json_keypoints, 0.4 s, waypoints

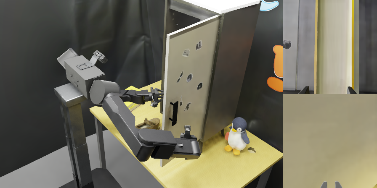R 292 -474 361, 49 85 -20, 86 -50 0, 7. L 458 -140 364, 90 -44 1, 1 -1 -100, 33. Camera -552 -1254 1394, 49 66 -56, 80 -59 0
{"right": {"points": [233.0, -575.5, 384.9, 280.8, -467.3, 360.7, 303.8, -480.8, 360.6]}, "left": {"points": [350.2, -86.6, 363.1, 458.0, -139.9, 337.8, 457.7, -139.4, 390.9]}}

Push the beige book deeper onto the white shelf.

{"right": {"points": [232.8, -575.5, 384.8, 281.1, -467.6, 360.8, 303.3, -480.6, 360.7]}, "left": {"points": [351.1, -116.2, 362.4, 457.2, -171.0, 344.6, 458.1, -171.4, 370.8]}}
